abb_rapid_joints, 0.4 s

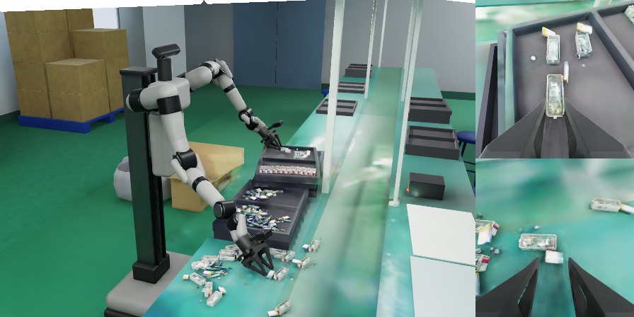R joints -13 0 37 -63 -16 22 -18, 576 -437 23, 75 -22 -62, -27 -96 1, 42. L joints -27 94 -67 -98 78 -17 -7, 368 472 137, 76 -6 -65, -8 -100 0, 23. Camera 920 -1652 875, -32 88 -34, 94 35 0
T_ROB_R: MoveAbsJ [-13.3,0.3,36.9,-63.1,-16.2,22.1,-18.4], vmax, fine, tool0;
T_ROB_R: g_MoveTo 41.5;
T_ROB_L: MoveAbsJ [-27.2,94.1,-66.8,-98.0,78.0,-17.3,-7.2], vmax, fine, tool0;
T_ROB_L: g_MoveTo 23.0;

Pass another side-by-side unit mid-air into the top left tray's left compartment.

T_ROB_R: MoveAbsJ [-13.9,0.7,36.9,-61.5,-16.0,21.2,-18.1], vmax, fine, tool0;
T_ROB_R: g_MoveTo 42.0;
T_ROB_L: MoveAbsJ [-26.7,93.4,-66.6,-97.3,77.3,-17.1,-7.2], vmax, fine, tool0;
T_ROB_L: g_MoveTo 40.1;
